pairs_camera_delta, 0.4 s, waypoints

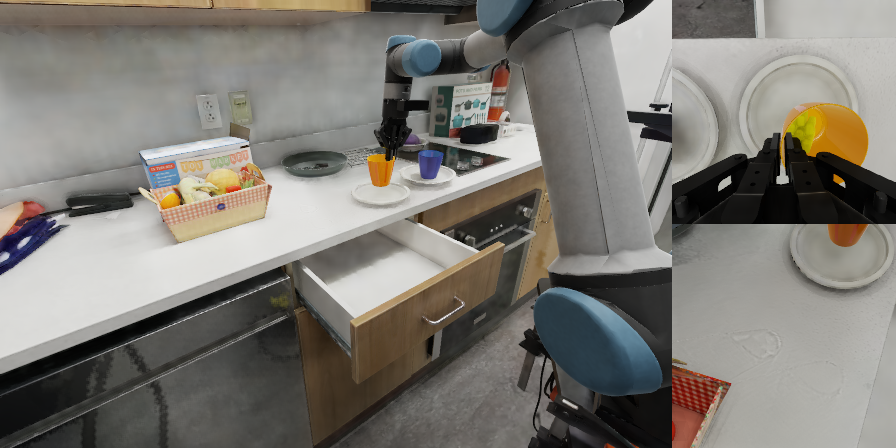R 161 -200 960, -3 92 40, -83 20 -52, 4. Camera 583, -5 -89 -45

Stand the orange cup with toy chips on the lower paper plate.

position x=+0 y=+6 z=+4 rotation rx=-0.2 ry=+0.0 rz=-0.1 grip=-4
